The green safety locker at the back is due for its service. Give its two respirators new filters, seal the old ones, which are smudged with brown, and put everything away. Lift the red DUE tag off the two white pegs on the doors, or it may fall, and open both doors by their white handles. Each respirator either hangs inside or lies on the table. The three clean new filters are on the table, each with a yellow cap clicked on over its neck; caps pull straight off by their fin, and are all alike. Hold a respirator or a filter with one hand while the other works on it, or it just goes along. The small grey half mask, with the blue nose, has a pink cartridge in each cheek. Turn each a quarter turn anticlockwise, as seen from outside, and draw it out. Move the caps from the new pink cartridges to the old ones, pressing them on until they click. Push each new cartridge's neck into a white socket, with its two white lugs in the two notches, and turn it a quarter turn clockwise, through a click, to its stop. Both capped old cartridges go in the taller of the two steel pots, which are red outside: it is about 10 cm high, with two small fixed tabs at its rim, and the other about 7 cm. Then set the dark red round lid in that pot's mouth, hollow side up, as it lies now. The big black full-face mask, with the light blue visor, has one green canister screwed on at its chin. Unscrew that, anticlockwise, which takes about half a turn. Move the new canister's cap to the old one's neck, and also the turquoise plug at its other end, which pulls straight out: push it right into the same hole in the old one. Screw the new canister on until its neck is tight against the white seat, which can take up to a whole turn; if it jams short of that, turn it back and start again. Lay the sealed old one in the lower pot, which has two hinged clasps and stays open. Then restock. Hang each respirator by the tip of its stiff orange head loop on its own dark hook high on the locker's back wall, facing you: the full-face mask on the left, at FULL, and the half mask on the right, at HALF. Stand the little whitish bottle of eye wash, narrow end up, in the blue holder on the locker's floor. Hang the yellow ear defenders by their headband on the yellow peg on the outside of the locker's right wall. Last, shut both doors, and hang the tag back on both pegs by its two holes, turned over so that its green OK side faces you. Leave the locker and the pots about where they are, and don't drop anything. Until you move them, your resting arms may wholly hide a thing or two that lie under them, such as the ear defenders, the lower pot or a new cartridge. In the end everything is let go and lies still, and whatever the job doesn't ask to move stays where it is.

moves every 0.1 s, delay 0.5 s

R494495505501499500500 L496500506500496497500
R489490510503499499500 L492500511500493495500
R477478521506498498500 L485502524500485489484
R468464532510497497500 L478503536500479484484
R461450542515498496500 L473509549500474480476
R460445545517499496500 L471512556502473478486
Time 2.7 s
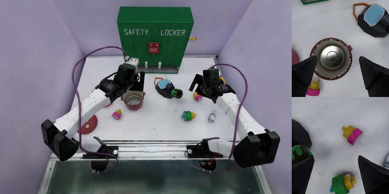C561 R582677362516573567592513464082 L487658365525559577596494474081

R458446546518500495500 L474518559503476480478
R458447547519501495500 L477523561505480483486
R456447547520501495500 L485531559506489490478
R455447547522500495500 L492538557507495495486
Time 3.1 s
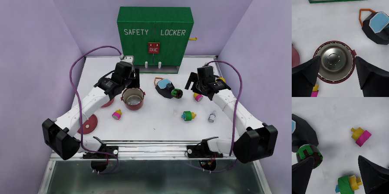C561 R574674366513572569595512470082 L481660370518559578598487487064

R453447546523499495500 L506541553510504503479
R452447545524499494500 L518541550512511509487
R449450544526498493500 L533534546517516515491
R446451543527497493500 L543528544522518519500
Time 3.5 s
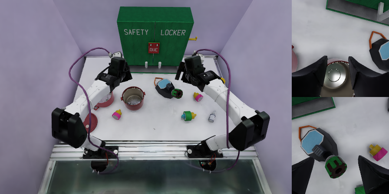C561 R559662379511562578597511477082 L470669387506559580596474513039

R443456539529496493500 L559514537528517520500
R440457537530496493500 L566502533532515520500
R447461531529496494500 L567484525536508515500
R453462526528497496500 L565470520539502509500
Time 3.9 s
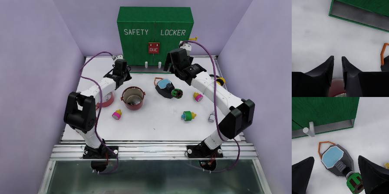C561 R542653391510548587598509484082 L469687400504559581597477512016

R471463518523499499500 L560455513539496501500
R484462512519501501500 L556446507538492495500
R493464506514502503500 L541444505533490490500
R497468503510502503500 L528446504528490488500
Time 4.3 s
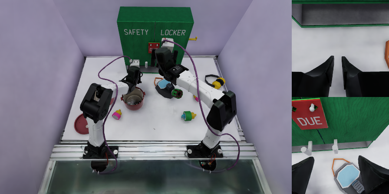C561 R526649401506532595600503493082 L485699407511549587599493491016

R497475502507502503500 L510458505519491490500
R496479501506501503500 L501468506513493493500
R496480501506501503500 L496477507509494495500
R496481500505501503500 L498483506506496496500
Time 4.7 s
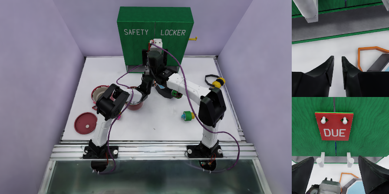C561 R514648406502515599600497498082 L507698408514525596598507484016

R496484500504501503500 L499486505505497497500
R498489500503500502500 L500488505504498497500
R500496501 L500490504504499498500
R501502501 L500494503
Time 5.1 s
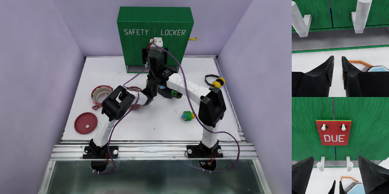C561 R514644407503510599600497497082 L515688407510505599599502490016

R501504500 L500498501
R501504500
R501504500
R501504500
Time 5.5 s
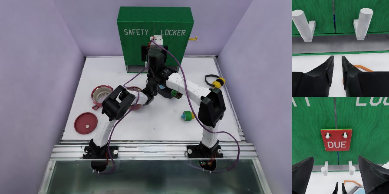C561 R513639407503506600600501497082 L515685408508501600600501492016

R501504500
R501504500
R501504500
R501504500
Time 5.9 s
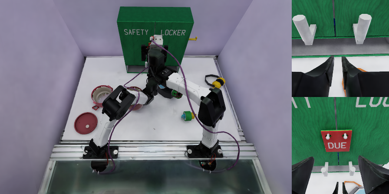C561 R513639407503505600600501497082 L515684408507499600600500493016

R501504500
R501504500
R500503500
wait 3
R502501504 L498501503499499500500
R503502507 L496501507
R503503513 L495500513500498500500
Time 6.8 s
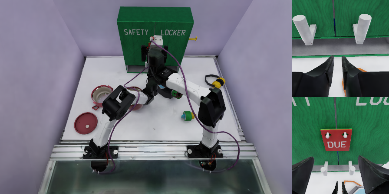C561 R513639407503506600600500497082 L515684408507499600600500493016

R502504518 L495501517499497500500
R501502524 L497503520
R500496526501498501500 L499505521
R499489525502497502500 L501505521
R499487522503497502500 L502505519
R498487517503498502500 L504506514
R498489515 L505506511498503501500
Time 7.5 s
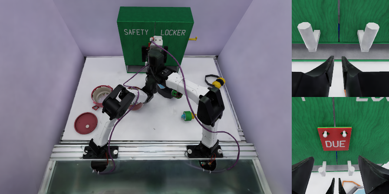C561 R513642409504507600600499496082 L513683412505498600600499495016

R497490513 L506505509498503501500
R499489513 L507505509499503501500
R500489511 L506504507
R500489511 L505504507
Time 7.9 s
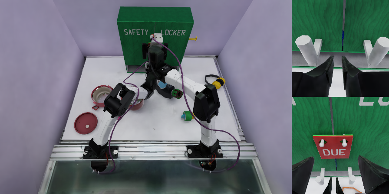C561 R514644417504507600600499496082 L511682419501498600600499499016

R500489511 L505504507
R499489510 L505502507
R500490509 L505503505
R500490506 L505504503498502501500
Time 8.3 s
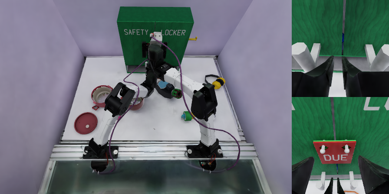C561 R513644420503507600600500497082 L511683422502498600600499498016

R500489505 L505504501498502501500
R500488504 L505504501498502501500
R500488504 L504504500
R500488504 L505503500
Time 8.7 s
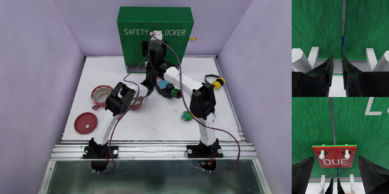C561 R514644422503507600600500497082 L512683424502498600600499498016

R501490503 L504503500
R500494502 L503502500
L502501500
hold
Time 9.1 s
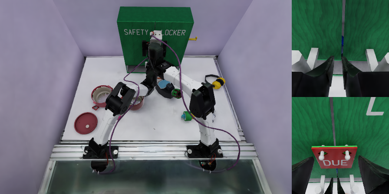C561 R513644423503507600600499497082 L512683425502498600600500498016

hold
hold
hold
R500500499500500500460
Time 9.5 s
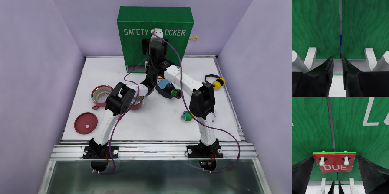C561 R514641424502505600600501498082 L512684425503499600600501497016

R500500499500500500460
R500500499500500500460
R499500499500500500460
R500500499500500500460
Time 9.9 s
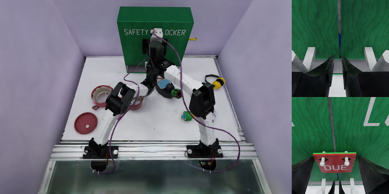C561 R514641424502505600600501498082 L513684425504500600600501496016

R500500499500500500460
hold
hold
hold
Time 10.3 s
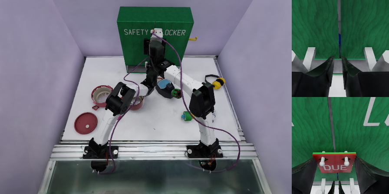C561 R514642424502506600600500498068 L513684425504500600600501496016

hold
R500498500
R500496500
R498495498
R497493497
R498493496
R499494496
R499494495
R499494494
R499494494
R499494494
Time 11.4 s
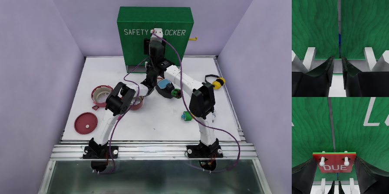C561 R514642424502506600600500498068 L513684425504500600600501496016

R499494494
R499494494
R498494494
R499494494
R499494495
R499495495
R501496498
R502498500
R503499501
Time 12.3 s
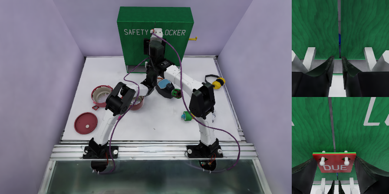C561 R514642423503506600600500497068 L513684425504500600600501496016

R502500502
R502499501
R502499501
R502499501
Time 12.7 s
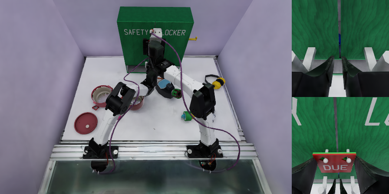C561 R513640422502506600600500498068 L513684425504500600600501496016

R502500501
R502500501
R502500501
R502499501
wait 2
R500499499
R500499498
R500499498
R501499498
hold
R500499498
R499498498
R499498498
R499498498
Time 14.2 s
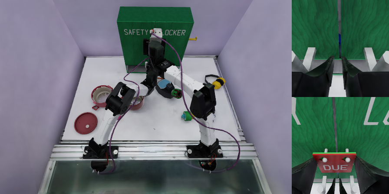C561 R513640421502506600600500498068 L513684425504500600600500496016

R498497496
R498497494
R498497493
R497498492
